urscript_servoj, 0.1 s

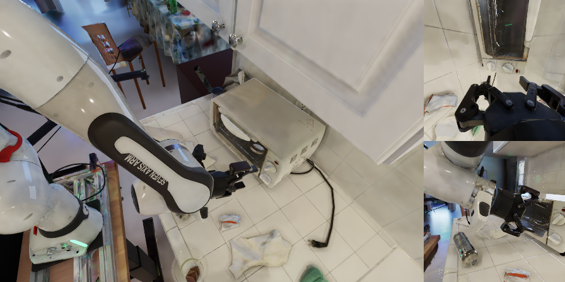R joints 15 3 -32 -149 151 139 -73, 556 -116 151, 92 5 -40, 39 3 92, 80. Camera 327 -380 755, 23 57 -79, 93 -37 0
servoj([0.2623, 0.0483, -0.5508, -2.5925, 2.6310, 2.4297, -1.2822])
rq_move(21)

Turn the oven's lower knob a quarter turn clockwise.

servoj([0.2646, 0.0511, -0.5621, -2.6108, 2.6011, 2.4165, -1.3001])
rq_move(0)
